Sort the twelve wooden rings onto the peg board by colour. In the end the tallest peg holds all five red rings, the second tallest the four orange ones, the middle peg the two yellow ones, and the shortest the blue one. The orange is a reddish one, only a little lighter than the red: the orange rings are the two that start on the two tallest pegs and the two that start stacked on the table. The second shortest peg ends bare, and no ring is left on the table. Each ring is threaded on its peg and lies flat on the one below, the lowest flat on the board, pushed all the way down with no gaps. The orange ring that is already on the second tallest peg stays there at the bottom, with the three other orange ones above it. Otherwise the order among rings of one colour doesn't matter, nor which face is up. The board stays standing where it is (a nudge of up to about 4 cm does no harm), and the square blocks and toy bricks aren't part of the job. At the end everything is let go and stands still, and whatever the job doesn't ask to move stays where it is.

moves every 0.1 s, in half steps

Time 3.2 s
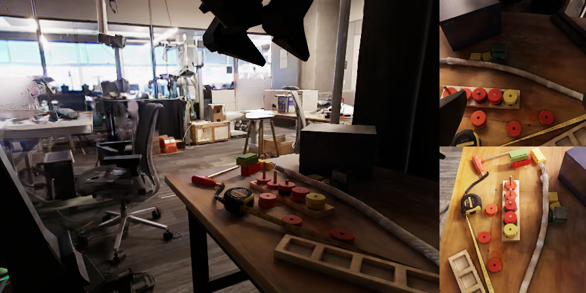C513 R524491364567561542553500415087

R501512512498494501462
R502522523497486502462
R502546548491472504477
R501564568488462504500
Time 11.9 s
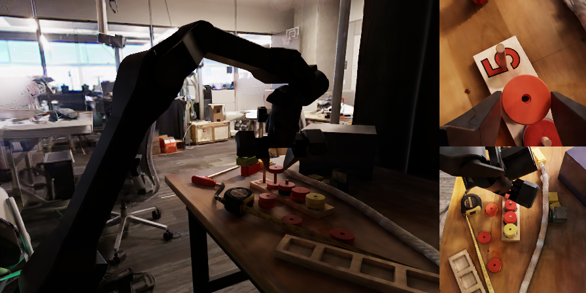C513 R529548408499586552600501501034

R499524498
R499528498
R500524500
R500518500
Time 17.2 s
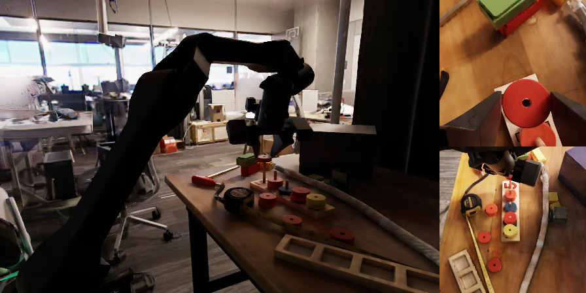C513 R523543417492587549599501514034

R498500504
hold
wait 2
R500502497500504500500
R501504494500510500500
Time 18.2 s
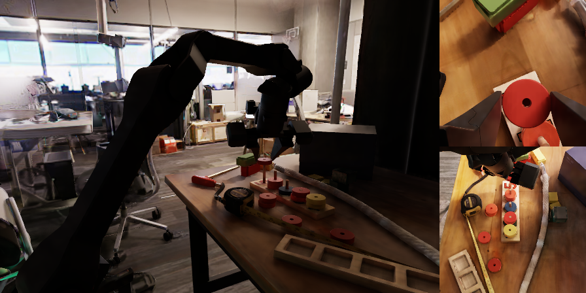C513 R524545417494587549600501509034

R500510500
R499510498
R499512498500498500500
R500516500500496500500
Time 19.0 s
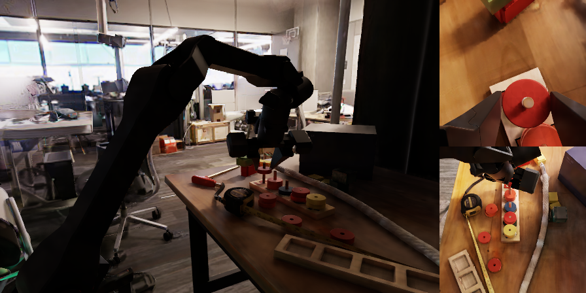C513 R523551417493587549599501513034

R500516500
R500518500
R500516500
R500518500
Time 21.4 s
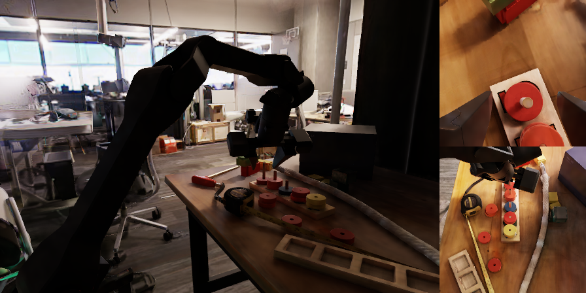C513 R524549417492587549599501514048

R500452500
R511480480498502501500
R521500461498504501500
R539516434497508500500
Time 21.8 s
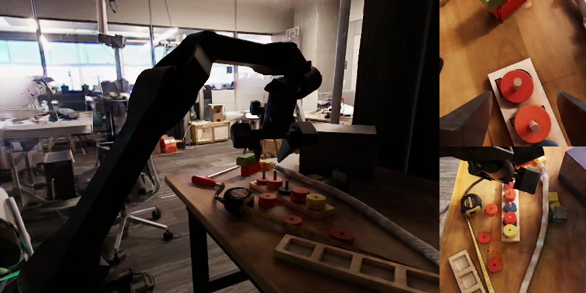C513 R526545413492587548599502512048

R549518417497512500500
R551520413497512500500
R549520417497510500500
R537516435497508500500
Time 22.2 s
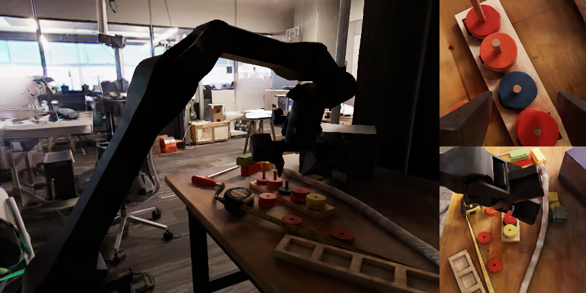C513 R536549395497588547600502504048

R529512448498506501500
R514520475
R506528491
R498526501
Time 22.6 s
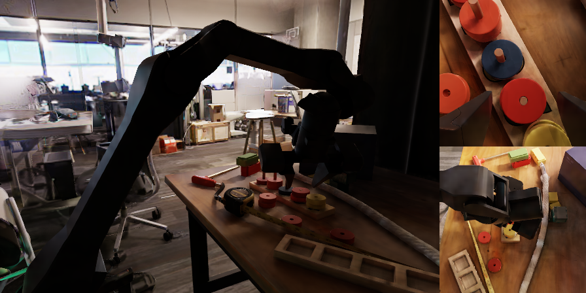C513 R539553390497588546600502503048

R500518500
R500508500
hold
hold
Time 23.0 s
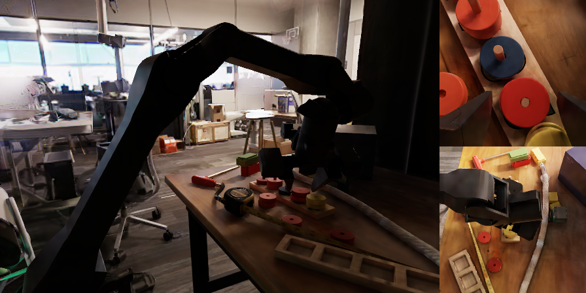C513 R539555390497588546600502503048

hold
R499500498500500500482
R500500500500500500482
R500498500500500500494
hold
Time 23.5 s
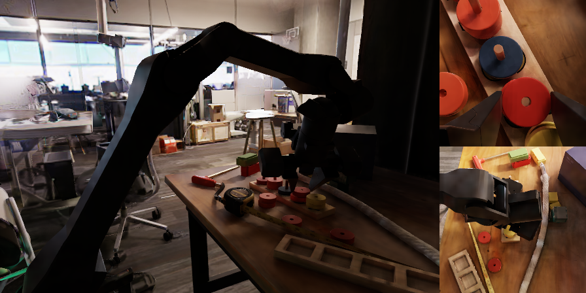C513 R539555390497588547600502503033

hold
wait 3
R500494500
R500486500
R500478500
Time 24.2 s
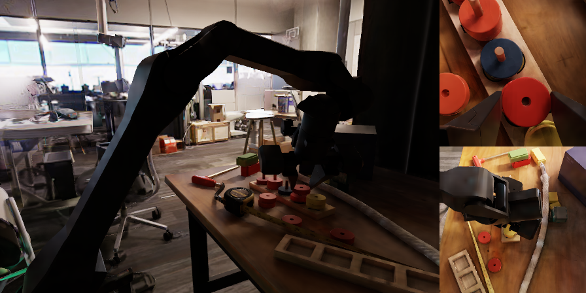C513 R539553390497588547600502503034

R500470500
R490474514
R480482531
R466482556500496500500
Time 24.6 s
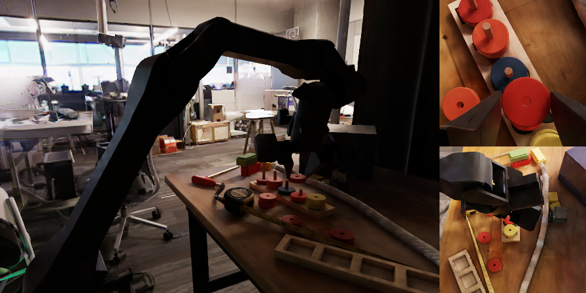C513 R537548395497588547600502503034

R457476571
R451474580500496500500
R451476580498496501500
R459488567
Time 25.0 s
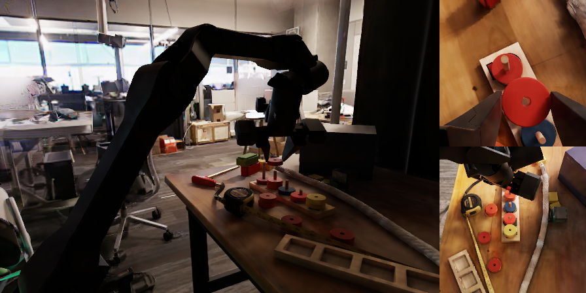C513 R527543410496589546600501506034

R466500556500496500500
R479506537
R487506526
R495502511
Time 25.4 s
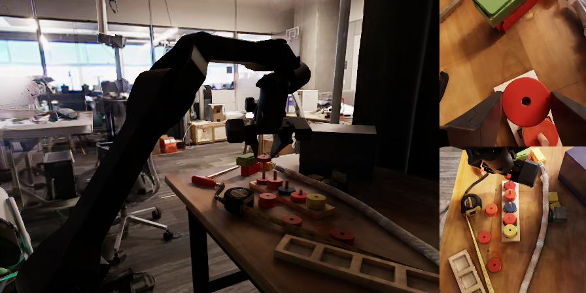C513 R523544417495589546600501508034

hold
hold
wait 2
R499504496498504501500
R501502494500510500500
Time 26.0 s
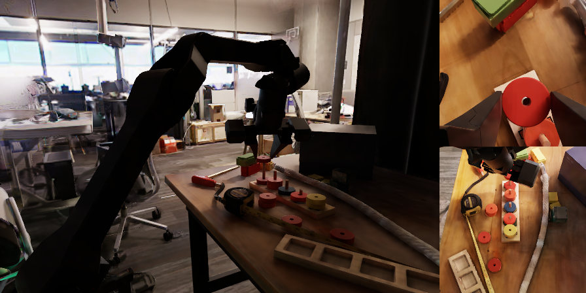C513 R523544417495589546600502507034

R501506494500508500500
R502508499
R500510500
R500508500
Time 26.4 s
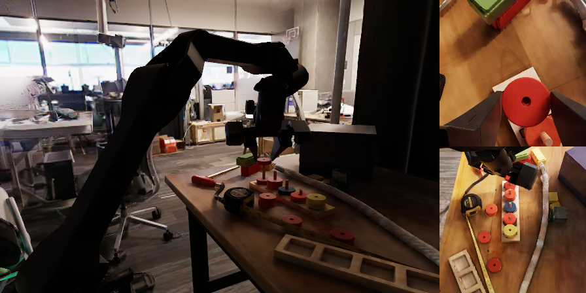C513 R523545417497589546600501503034

R500510500499498498500
R500514500499496498500
R500516500500492500500
R500518500500490500500
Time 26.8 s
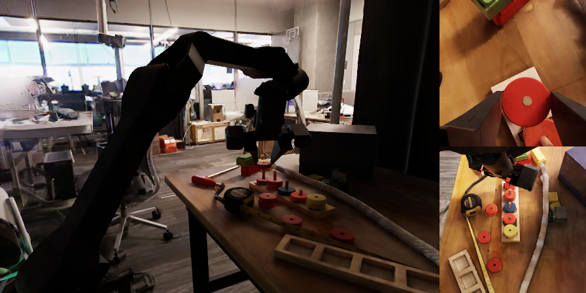C513 R523547416497589546600501506034

R500520500500488500500
R500522500498488501500
R500520500500490500500
R500518500500492500500
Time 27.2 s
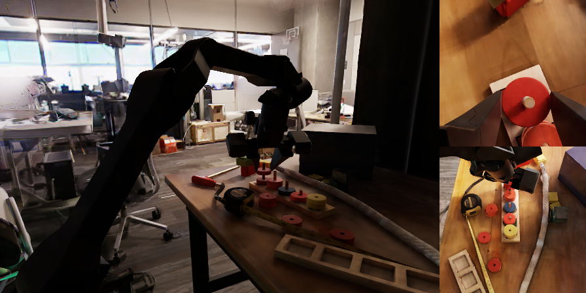C513 R523552416492589545599501514034

R500520500
R500520500
R500512500
hold
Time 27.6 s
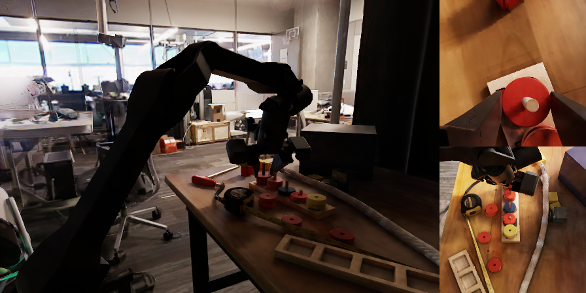C513 R523555416492589545599501516034

hold
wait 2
R500500500500500500515
R500500500500500500515
R500500500500500500508
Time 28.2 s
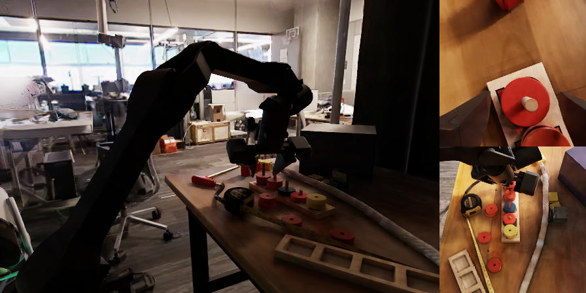C513 R523555416492589545599501515049

hold
hold
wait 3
R500486500
R499470498
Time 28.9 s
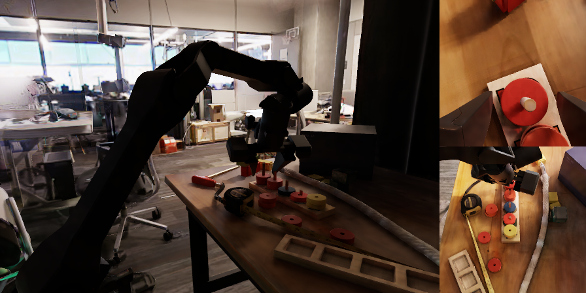C513 R523553416492589545599501515048

R499450498500510500500
R500440500500518500500
R512468482500512500500
R521498461500500500500
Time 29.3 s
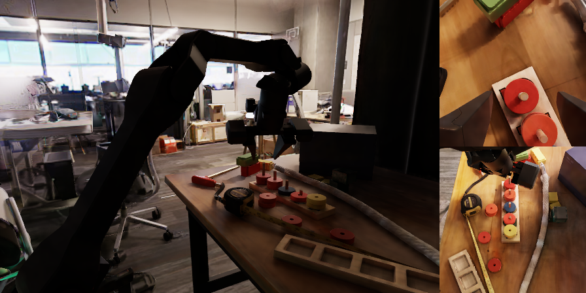C513 R525545414495589545600501508048

R537524438
R542528427500494500500
R537522435
R531518447500496500500
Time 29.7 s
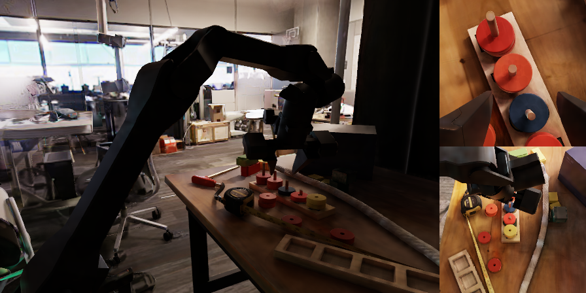C513 R532549402494589546599502511048

R514524475
R506532491
R498534501
R498528501
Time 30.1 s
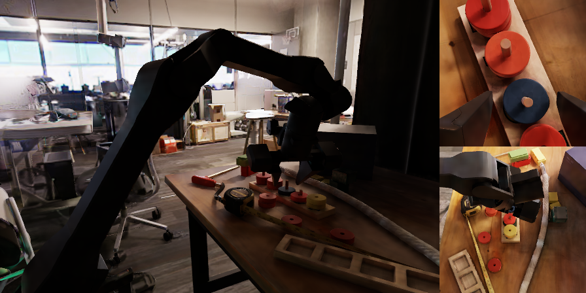C513 R533555399493589546599502512048

R500520500
R501514502
R500508500
hold
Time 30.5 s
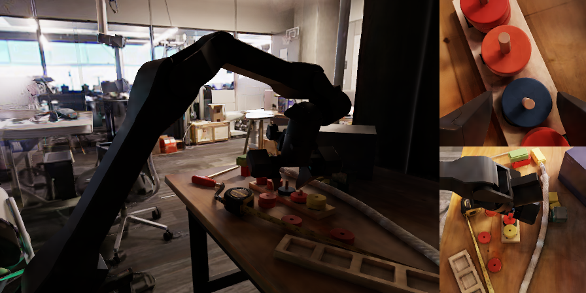C513 R533557399493589546599501512048

hold
hold
R500502500500500500483
R500500500500500500483
R500500500500500500494
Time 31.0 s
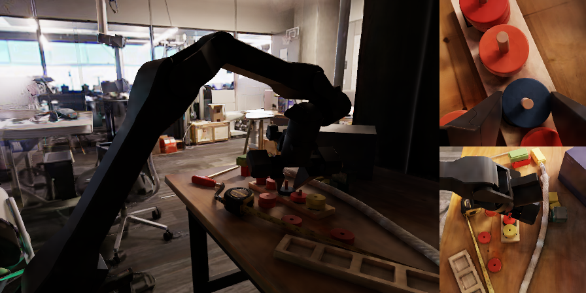C513 R533557399493589546599502512033

hold
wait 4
R500484500
R500470500
R500450500
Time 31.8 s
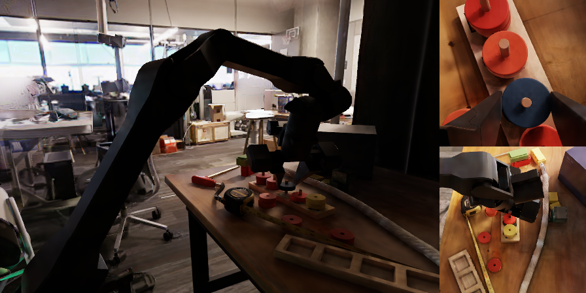C513 R533553399493589546599502512033

R499440498
R508464487500504500500
R518494473500508500500
R522514465500512500500
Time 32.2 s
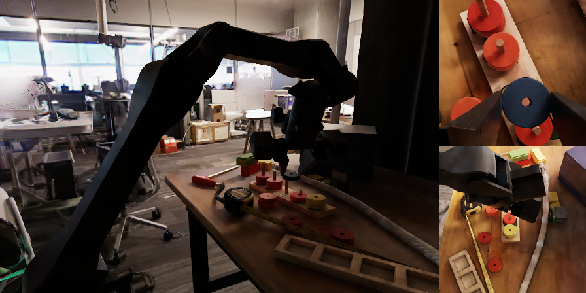C513 R535548396494589546600502509033

R524518464500514500500
R518516473500510500500
R510512483
R504506492
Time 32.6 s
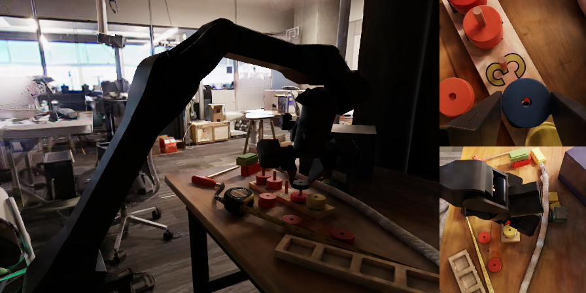C513 R538551391497589546600502503033

hold
hold
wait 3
R500500497500506500500
R499504498500510500500
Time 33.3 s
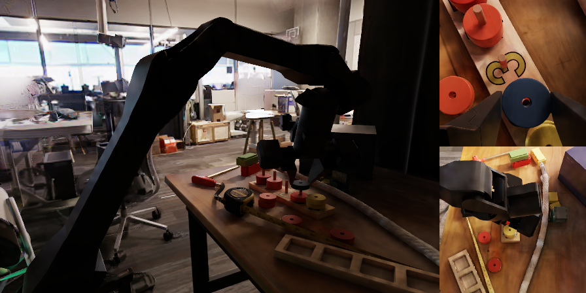C513 R538551391498589546600502501033

R501504494500510500500
R501502494500510500500
R500504497500506500500
R502506499
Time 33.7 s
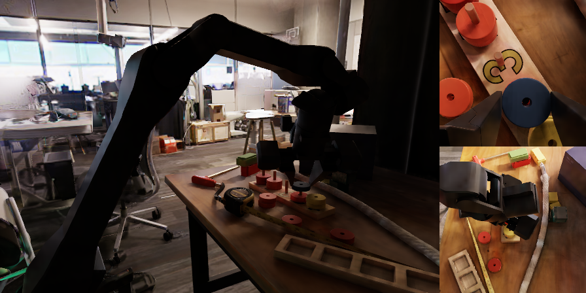C513 R539551390501589546600501495033

R502508499
R500510497
R500512500
R500514500
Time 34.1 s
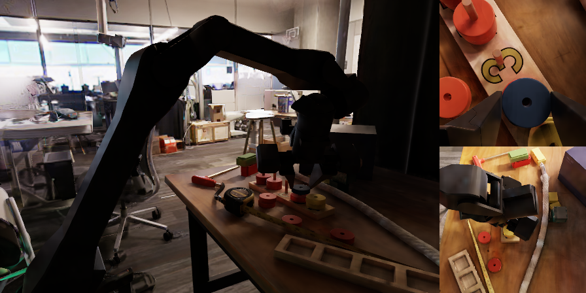C513 R539553390501589546600501495033

R500510500
R499504498
hold
hold
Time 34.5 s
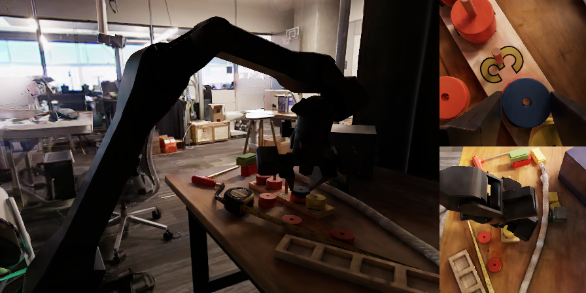C513 R539554390501589546600501495033

R500500500500500500516
R500502500500500500516
R500500500500500500508
hold
